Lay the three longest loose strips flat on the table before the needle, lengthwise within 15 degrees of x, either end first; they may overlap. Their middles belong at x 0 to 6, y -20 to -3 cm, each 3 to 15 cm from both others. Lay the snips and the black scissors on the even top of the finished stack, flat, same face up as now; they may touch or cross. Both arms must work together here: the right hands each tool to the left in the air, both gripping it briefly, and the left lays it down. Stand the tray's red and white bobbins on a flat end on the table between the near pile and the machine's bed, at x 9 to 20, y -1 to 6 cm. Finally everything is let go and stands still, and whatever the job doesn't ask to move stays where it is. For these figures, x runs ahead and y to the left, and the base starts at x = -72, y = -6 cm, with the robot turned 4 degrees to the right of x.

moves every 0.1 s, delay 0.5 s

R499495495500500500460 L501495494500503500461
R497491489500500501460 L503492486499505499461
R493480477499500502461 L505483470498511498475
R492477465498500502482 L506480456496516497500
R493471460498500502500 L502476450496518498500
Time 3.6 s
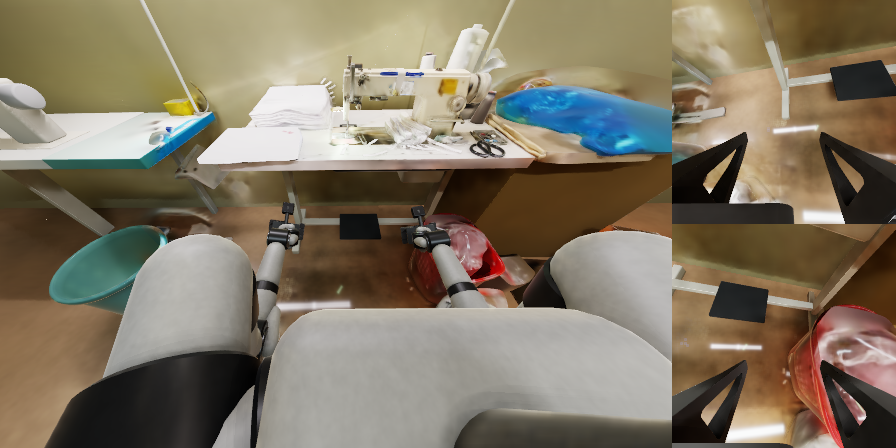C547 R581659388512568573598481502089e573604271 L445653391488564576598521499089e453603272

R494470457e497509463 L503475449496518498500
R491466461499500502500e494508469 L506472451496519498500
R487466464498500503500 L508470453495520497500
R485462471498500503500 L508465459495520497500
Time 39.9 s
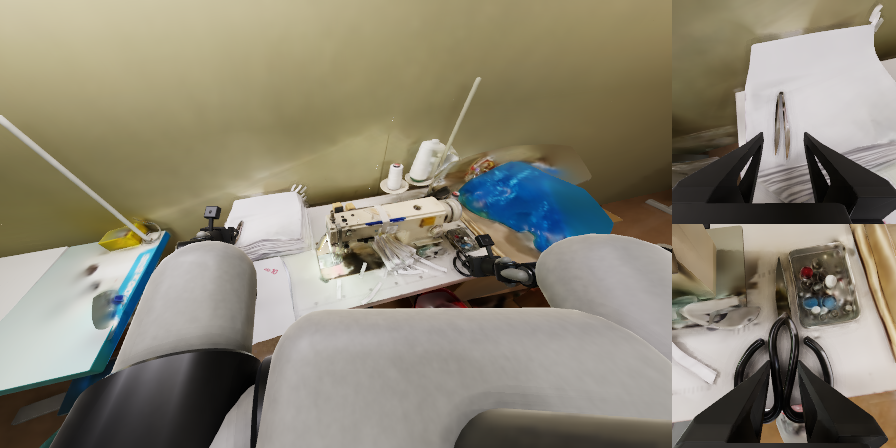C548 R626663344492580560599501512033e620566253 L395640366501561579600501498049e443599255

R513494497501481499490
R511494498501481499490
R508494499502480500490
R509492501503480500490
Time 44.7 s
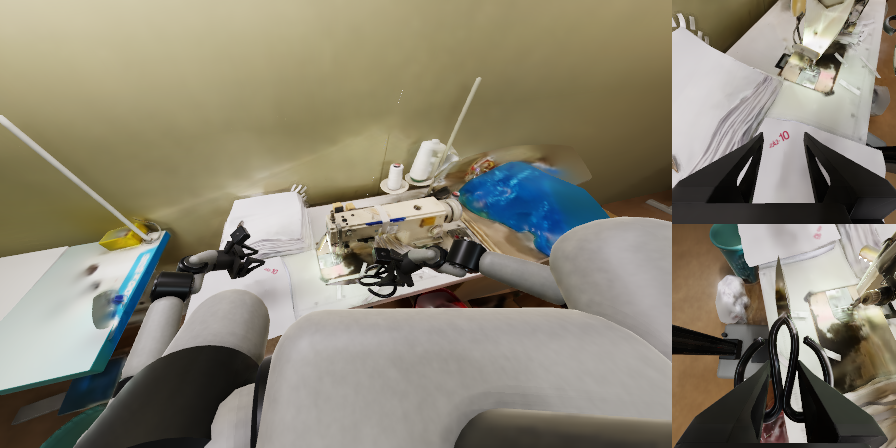C548 R529638313438578496497503600033e618565258 L437633331558566548562502422049e435595220

R460490497502498502490e482509521 L521495483500513501500
R473490503503499501490 L514497488500509501500
R476493503 L515497487500509500500
R471495498501499499490 L518496485501511501500
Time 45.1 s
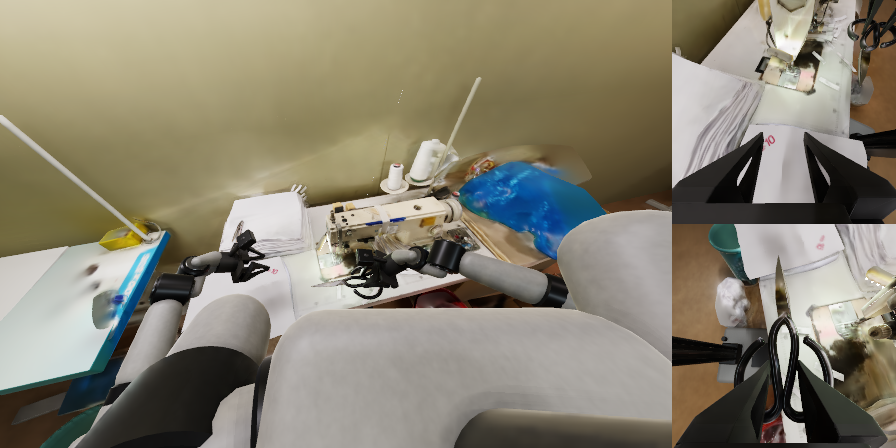C548 R519638312439579496496503600033e613571261 L443631326564566539551501414049e434593218

R465493497 L520495484500512501500
R475492501 L512497489500508500500
R485494503e492498511 L511497490501508500500
R492498503e495495510 L513497488500509500500e491490497
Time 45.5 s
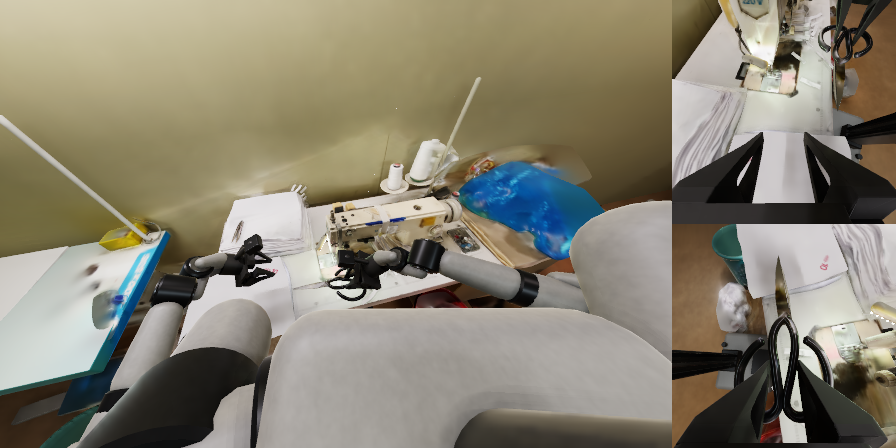C548 R506636310438578495494502600033e607575267 L450630320568567529538501408049e434592216

R494497502 L513496489500508501500e489488498
R492495501501499501490 L509497492501506501500
R493496500 L508498494501505500500
R495497500 L506499496501504500500
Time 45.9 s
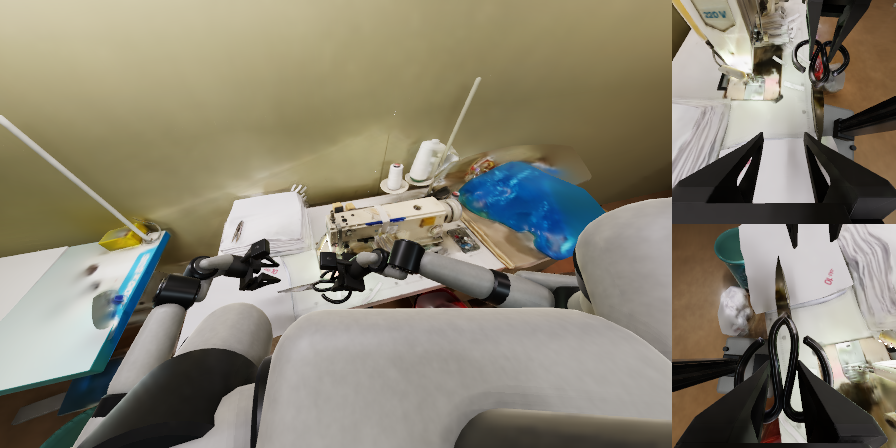C548 R495635308438578494493502600033e600580271 L456629315571568519525501403049e433590214

R497497500 L506498496501504500500
R498497501 L507498495500504500500
R500498502 L507498494500505500500e493492500
R500498502 L507498495501504500500e492491500
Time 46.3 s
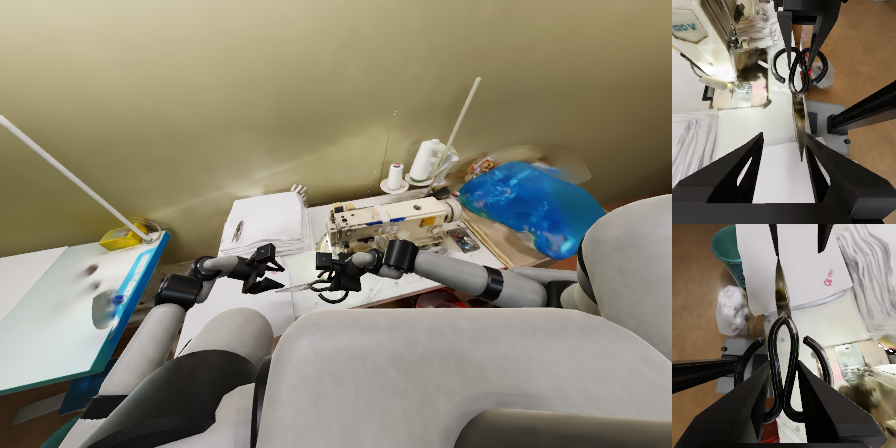C548 R493635308438579494493501600033e599579273 L461628310572568511516500401049e430587213

R500498501 L503499498
R500498501e500494505
Re500495504 L500499502
R500499502 L500498503
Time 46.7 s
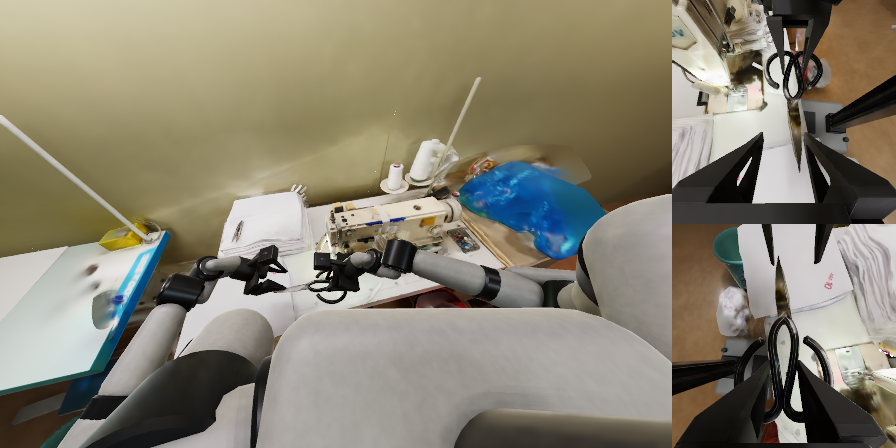C548 R492634308438578494492501600033e598580273 L463627308573568507510499400049e430586213

L500498503
L500499502
hold
hold
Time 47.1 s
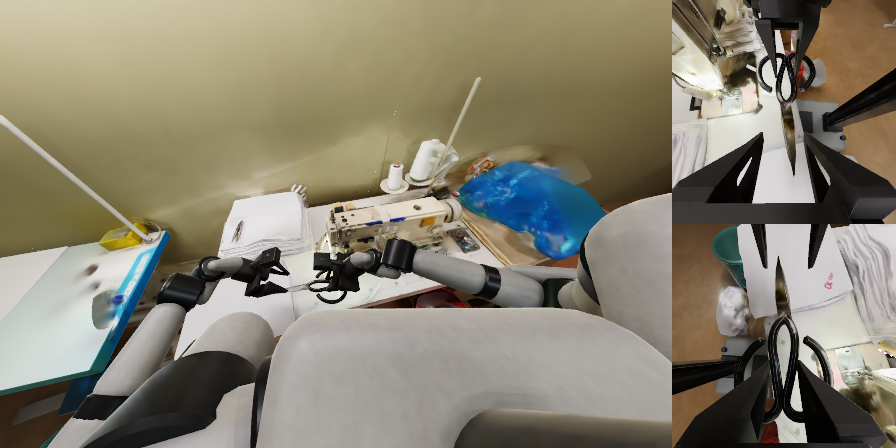C548 R492634308438579494492501600033e598579274 L464628307573568505508499400049e428585213

hold
hold
hold
L505504500
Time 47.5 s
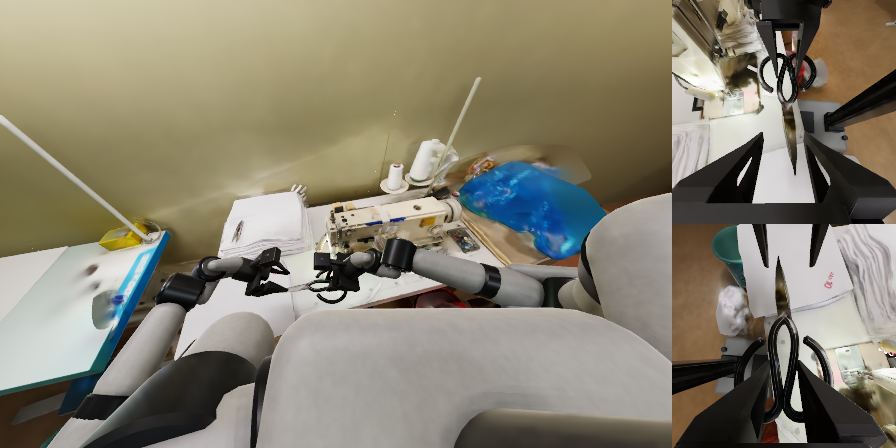C548 R492635308439579494492501600033e598579274 L464627307573568506508500400049e428585213

L511508501
L516512500
L515511501
L512509501
L509507501
L507506501
L506505501
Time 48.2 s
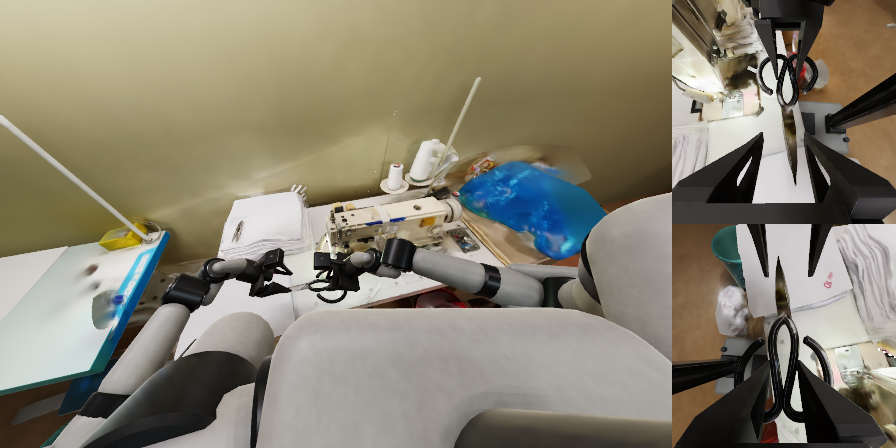C548 R492634308439579495492501600033e598579274 L468630308573568507508501400049e428585213

L505504501
L506504501
L506505501
L505504501e504505501
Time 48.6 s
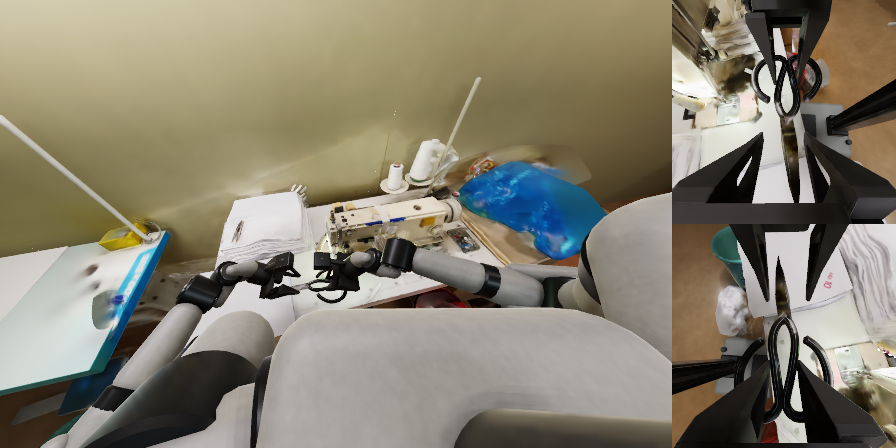C548 R492634308438579495492501600033e598579274 L472633308573568507508501400049e427585214

L502502501e505505500
hold
hold
L500501498
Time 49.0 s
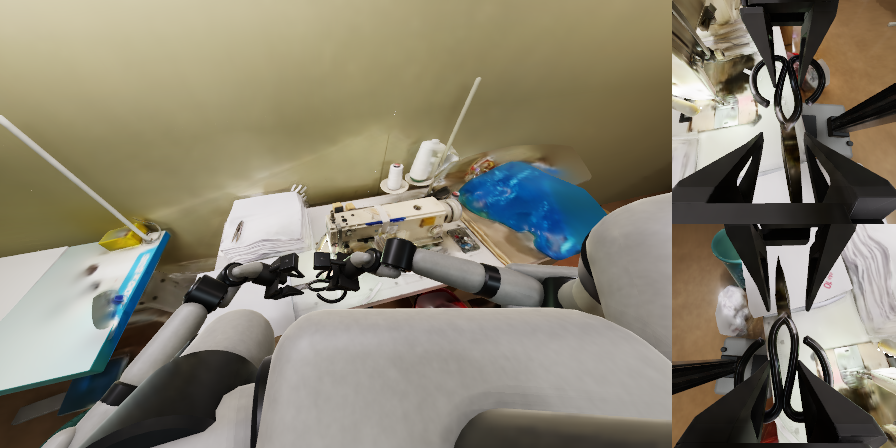C548 R492634308438579495492501600033e598579274 L475635308573568507508501400049e427585215

L500501498
hold
hold
hold
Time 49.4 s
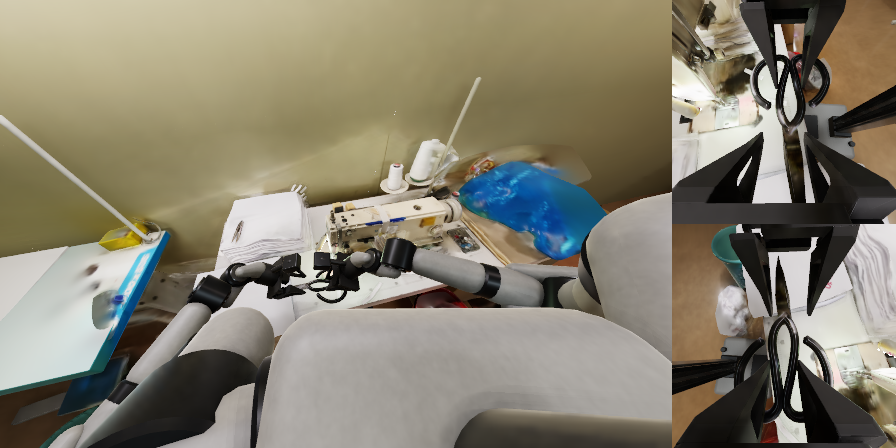C548 R492634308438579495492501600033e598579274 L475636309573568508508502400049e427586216

L500499496500500500460
L501499493500500500460
L500500492499500500465
L500500496500500500480
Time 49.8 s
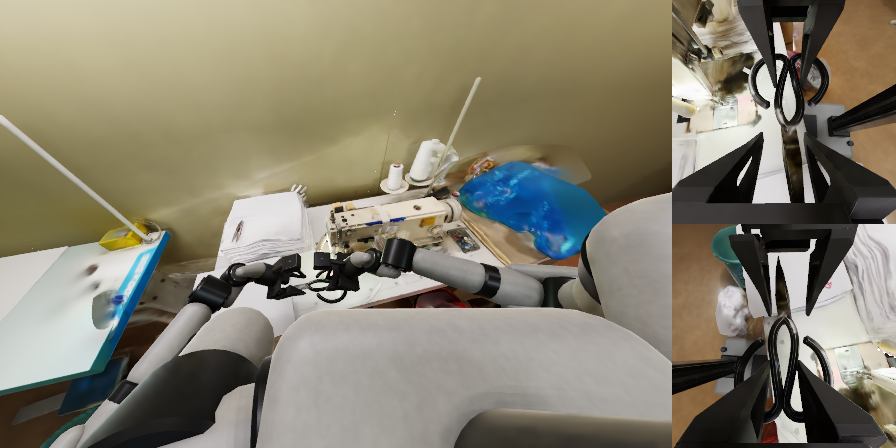C548 R492634308438579495492501600033e598579274 L475636309573568507508501400049e427586215

L500500497500501500480
L500500498500501500480
L500500498
L500500498
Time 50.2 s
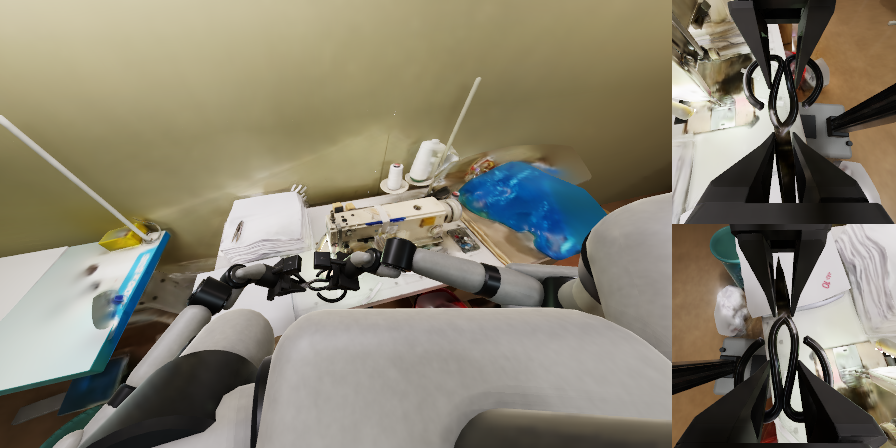C548 R492634309438579495493500600033e598579274 L476636307573568506508501400021e428586214

L500500498
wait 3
R501499500500500500514
R501499500500500500508
R500499501500500500506
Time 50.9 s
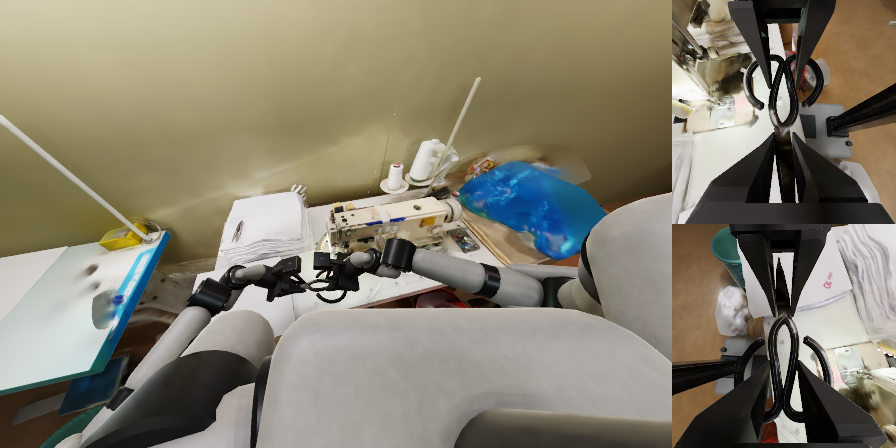C548 R492635308438579494492501600033e598579274 L476636307573568507508501400020e428586214

R500499503 L500500501500499500482
R501499502 L500500501500499500482
R501499502 L500500501500499500482
R501498502
R501496502
R504489503
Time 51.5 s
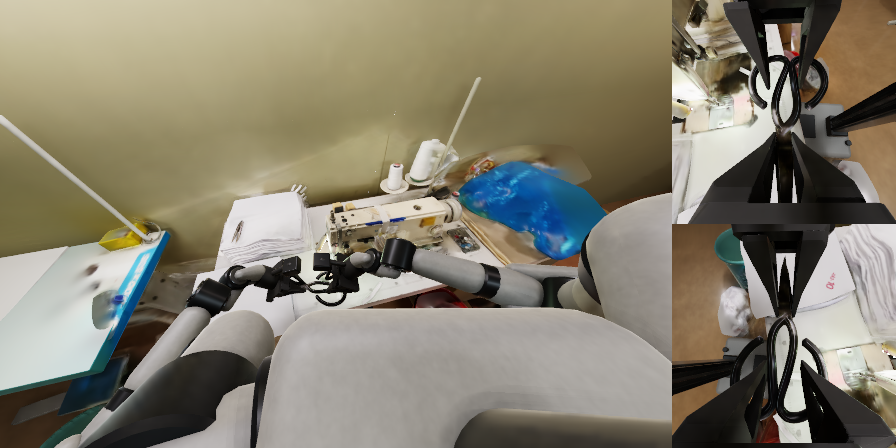C548 R492635307438578493492502600040e598578274 L476636306573568506508501400018e428586214

R507482503501500499500
R516488504501494499500 L498499500
R525501501499488498500 L496498501
R534515502499486497500e518471501 L484497504500496500490e508505495
R536522504500485497500e514476500 L474495506500493500490e511506492
R530521501499487497500 L474496507500492500490
R527519500499488497500 L474495506500492499490
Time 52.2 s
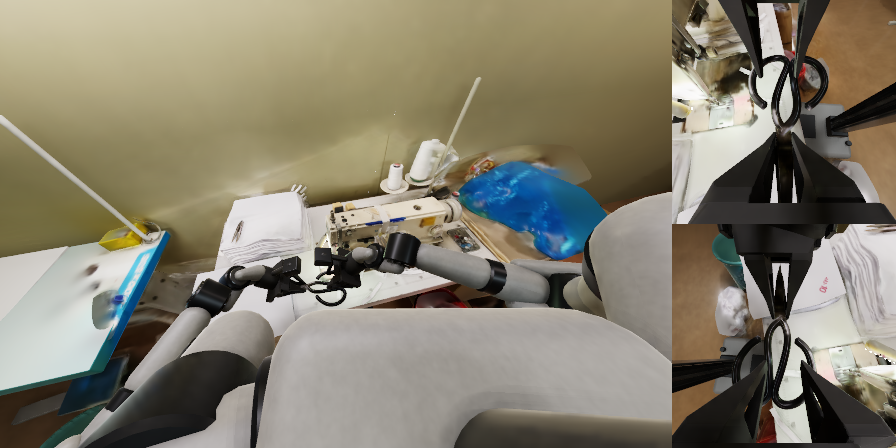C548 R493629309438578495490499600040e600575275 L476636306573568506508501400018e429586213

R526518500499487498500 L469494508500491499490
R529519502499487497500 L463495509499489499490
R531521503499487497500 L468496514499489499490
R531520502500486498500 L469497521500489499490
